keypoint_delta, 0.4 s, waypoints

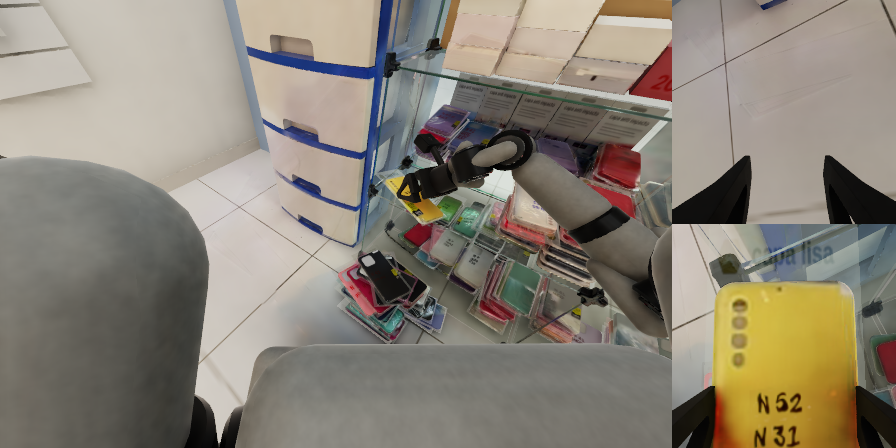R 191 380 477, -41 76 50, 87 15 47, 70. L -459 394 303, 31 63 71, 59 46 -67, 39. Base. Camera 727, 0 72 69, 100 0 0

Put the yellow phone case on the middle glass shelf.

R513500531532525505530506491 L500500500503502497497498503 B500501500
